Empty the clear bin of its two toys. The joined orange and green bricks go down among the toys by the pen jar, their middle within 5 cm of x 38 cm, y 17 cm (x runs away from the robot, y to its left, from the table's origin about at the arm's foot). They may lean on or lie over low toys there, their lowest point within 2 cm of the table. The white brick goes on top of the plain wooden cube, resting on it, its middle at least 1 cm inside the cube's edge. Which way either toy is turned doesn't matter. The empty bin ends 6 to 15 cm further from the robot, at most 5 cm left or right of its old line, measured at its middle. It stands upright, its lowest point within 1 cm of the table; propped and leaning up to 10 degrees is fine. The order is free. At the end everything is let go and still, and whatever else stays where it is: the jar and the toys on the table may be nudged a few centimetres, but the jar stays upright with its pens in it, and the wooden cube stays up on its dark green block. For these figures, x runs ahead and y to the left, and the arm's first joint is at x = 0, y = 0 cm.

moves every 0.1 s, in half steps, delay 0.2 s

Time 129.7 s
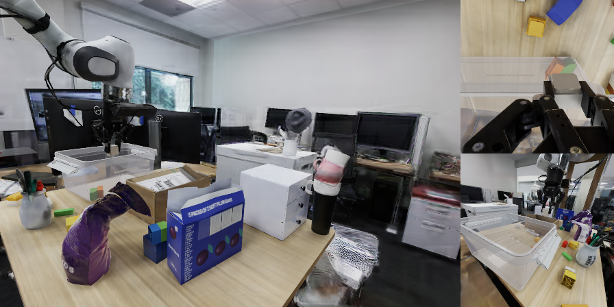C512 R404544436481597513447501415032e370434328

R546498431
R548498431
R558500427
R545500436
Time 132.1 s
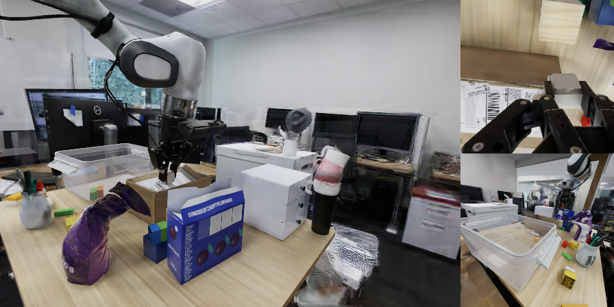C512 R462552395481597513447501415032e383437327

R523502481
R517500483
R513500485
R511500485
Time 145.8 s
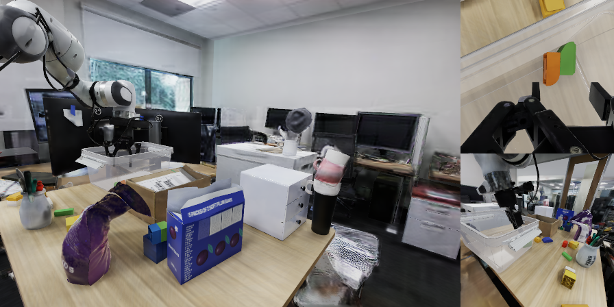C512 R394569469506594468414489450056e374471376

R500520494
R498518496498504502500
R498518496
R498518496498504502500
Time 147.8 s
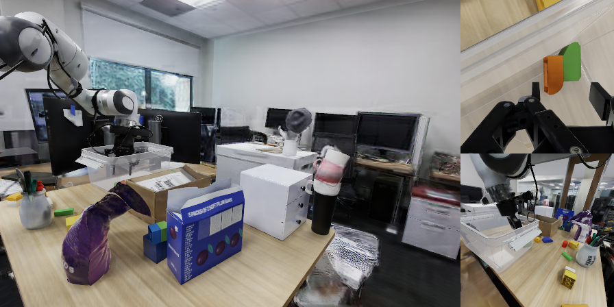C512 R394576467505594465413487453056e375475378

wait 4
R501516488
R501534478500502500500
R503544474
R503546472
R501536476
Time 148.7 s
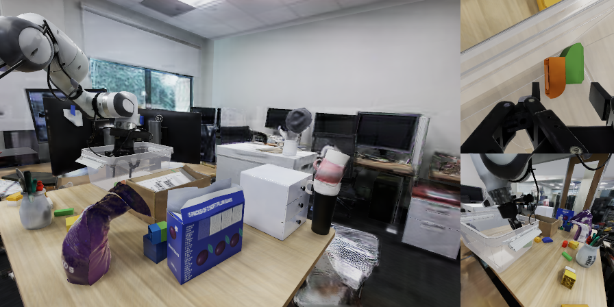C512 R395581465504594465413487453056e375475378

R499530480
R499518486
R499510488
R500502492500502498460
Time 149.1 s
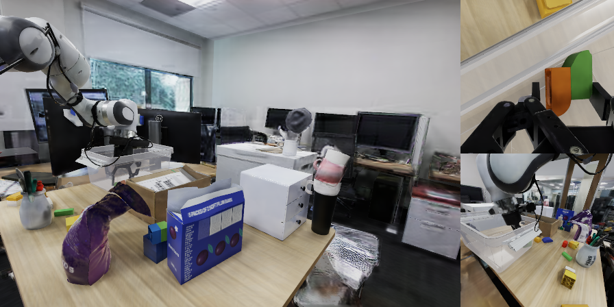C512 R395587462504594465413486453056e376475378

R500498496500502498460
R500494496500502498460
R498494496500502498460
R498476498500502498460
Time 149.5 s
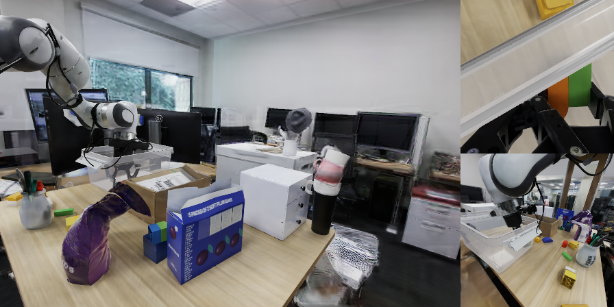C512 R395588462504594465413486453045e376474378

R498456498500502498460
R498418500
R496384498
R496360494
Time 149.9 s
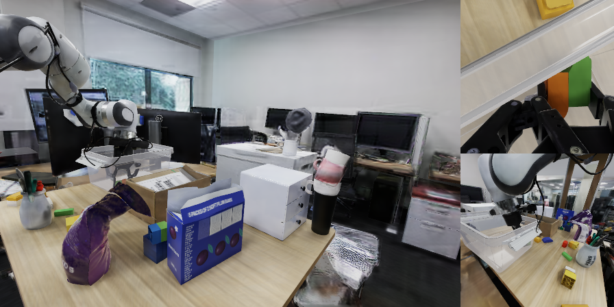C512 R395583463504594467412487453045e375471376

R494348496
R492346498
R490352501
R490364503
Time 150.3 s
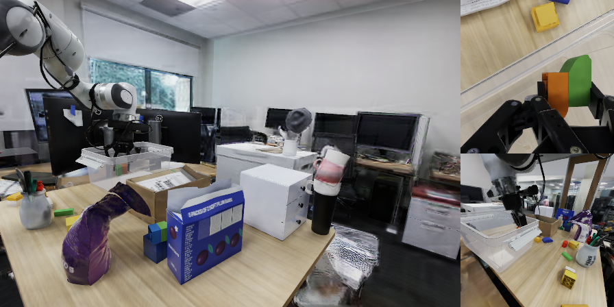C512 R396564463505594467412488454045e375466373

R492374504494498502490
R492416504494498502490
R494452504494498502490
R494482502494498502490
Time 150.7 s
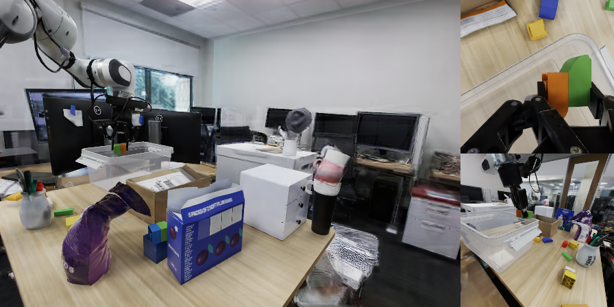C512 R395546464505594467412488455045e374462370

R494494500494498502490
R494496500494498500490
R496496502
R496496504
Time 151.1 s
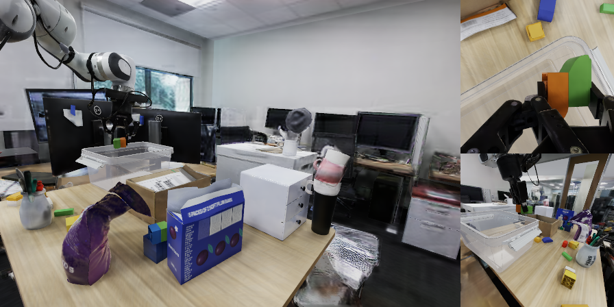C512 R395544463504594466412488455045e374462370

R500496508
R502494508
R504494506
R504496502
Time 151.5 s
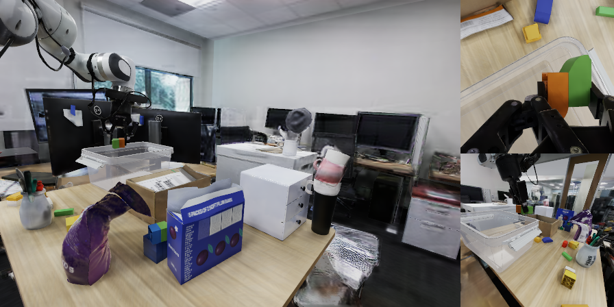C512 R394544464504593464412486454045e374464371

hold
hold
hold
hold
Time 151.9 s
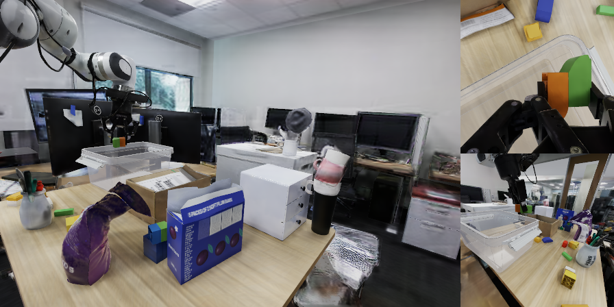C512 R394543464504593464412487454045e374463371

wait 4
R499496474
R495492450500498500490
R492488422
R491482404504496500490
R490480390506494500490
R493484406506496500490
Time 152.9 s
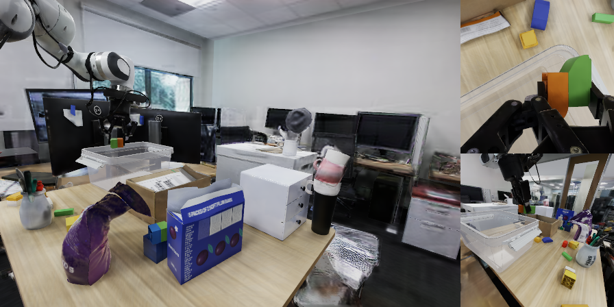C512 R394543458504593463412485454045e373459367

R491500402506496500490
R491518402506496500490
R490532396506494500490
R494528416506496500490
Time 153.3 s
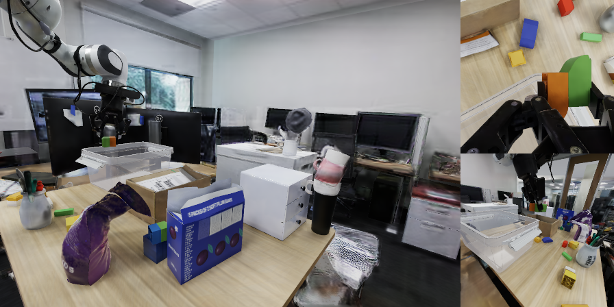C512 R393541446505593463413485452045e371449357

R494538420506496500490
R494548424508496500490
R494562422508496500490
R497550438508496500490
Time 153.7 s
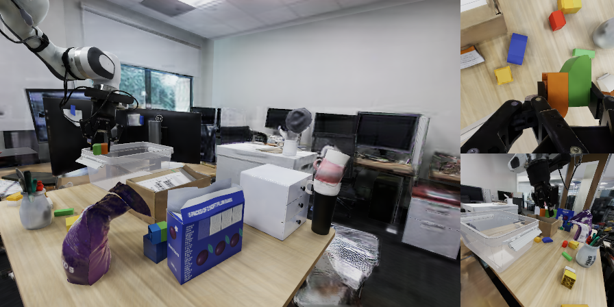C512 R391547435506592462414485451045e370444349

R497552440508496500490
R497556440508496500490
R497566436508496500490
R497552448508498500490
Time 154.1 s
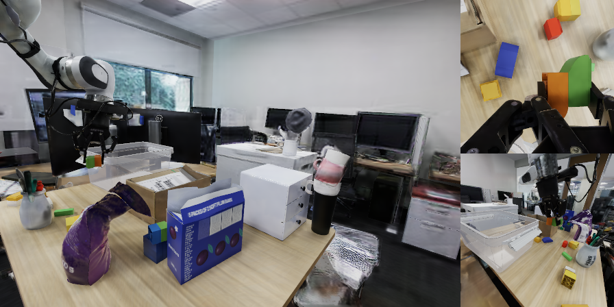C512 R390557425507592462416485449045e369441345

R497554446508498500490
R497556446508498500490
R497564440508498500490
R497550452508498500490
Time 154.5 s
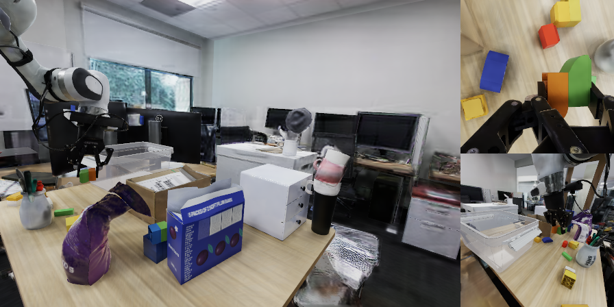C512 R390565419507592462416485447045e369440343

R498556454508498500490
R500562458508498500490
R500564460508500500490
R501562472508500500490
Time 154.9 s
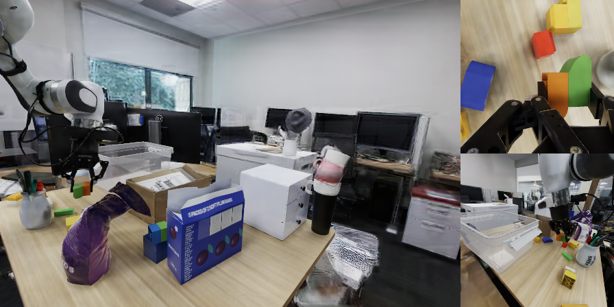C512 R389575412508592462418485445045e369440343

R503558486508502500490
R504548498508504500490
R504540504506504500490
R504530506506504498490
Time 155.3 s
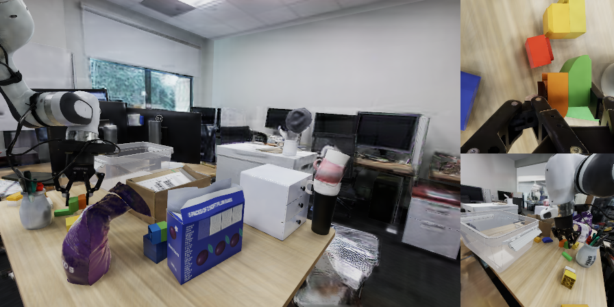C512 R388583408508593463419485444045e370441344

R506524506506504498490
R506516508506506498490
R504512508506506498490
R506510508506506498490
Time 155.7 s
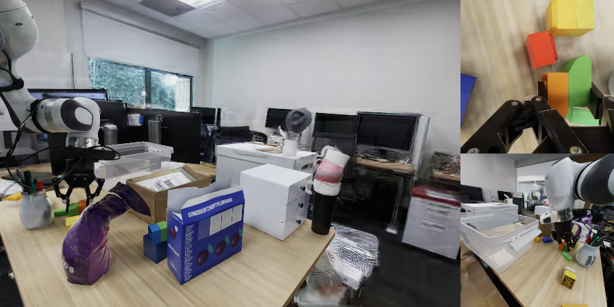C512 R388586407508593463419484443045e370442347

R506508508506506498490
R506506508506506498514
R506504508506506498511
R506502508508506498511
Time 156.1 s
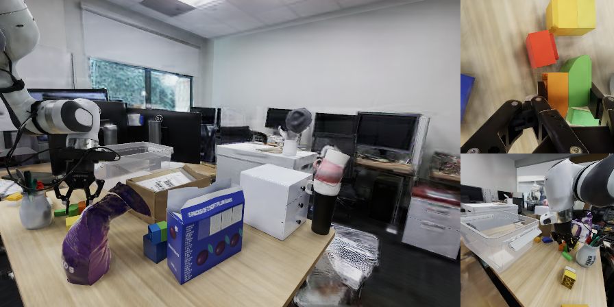C512 R388587407508593463419484443045e371442347

R504498506506506498505
R502472502
R502446500
R504398502
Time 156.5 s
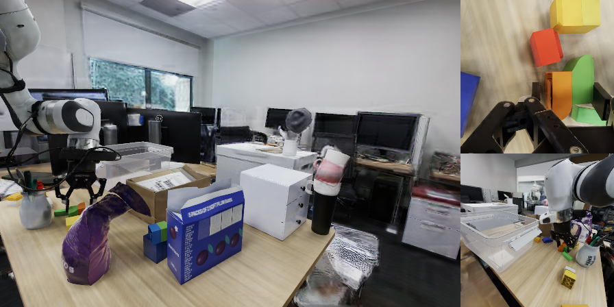C512 R389587408508593465418486444056e371442346

R504356498
R502326496
R498314496
R494322492500500506531
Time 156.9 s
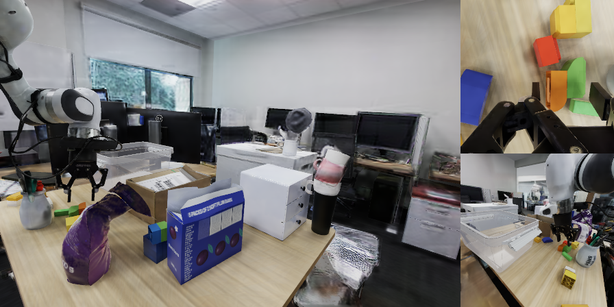C512 R391573410510593466417489445056e369438339

R490336493498500508531
R487390491498500508529
R485438491499500510520
R481476491497500510511
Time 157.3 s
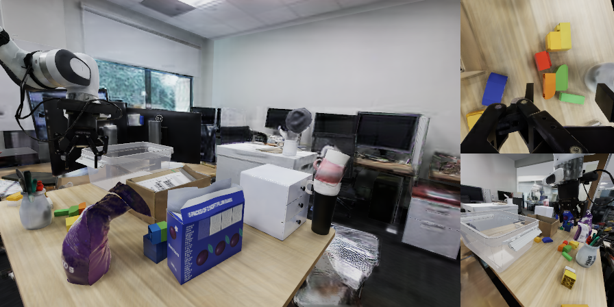C512 R393548411512594467417491445080e366434327

R481492491497500510500
R482494493497500510500
R482494493497500510500
R486494495496500508500
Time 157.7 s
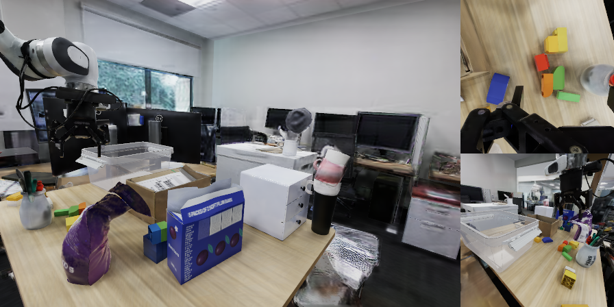C512 R392547410511594467417490445087e365433325

R492494498
R496494502
R500496502
hold
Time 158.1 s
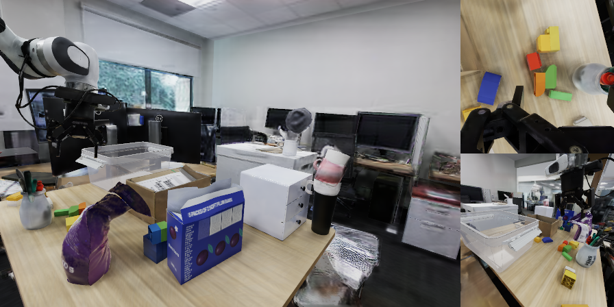C512 R391546409508594466418487445087e365433325

hold
hold
hold
hold
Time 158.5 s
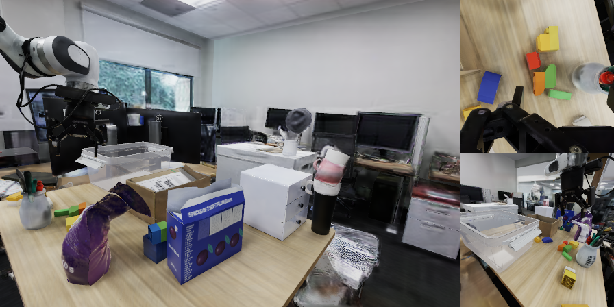C512 R391546409508594466418486445087e365433325

hold
hold
hold
hold
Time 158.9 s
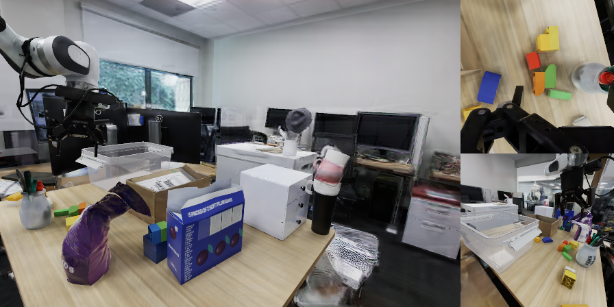C512 R391546409508594466418486445087e365433325

hold
hold
hold
hold
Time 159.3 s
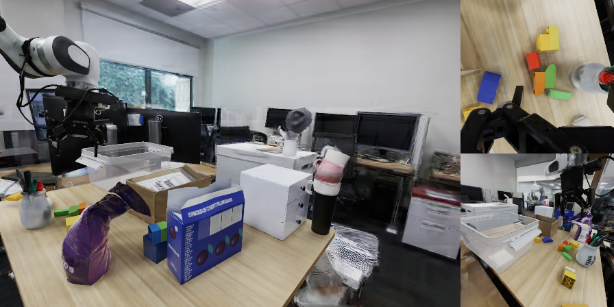C512 R391546409508594465418486445087e365433325

hold
hold
hold
hold
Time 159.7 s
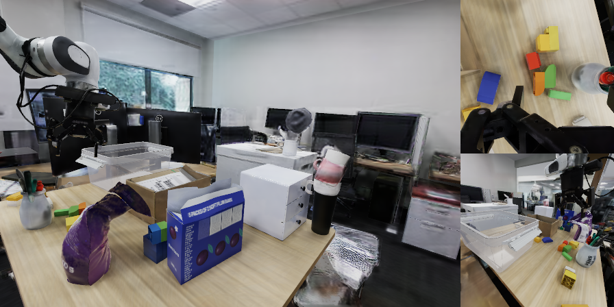C512 R391546409508593465418486445087e365433325

done
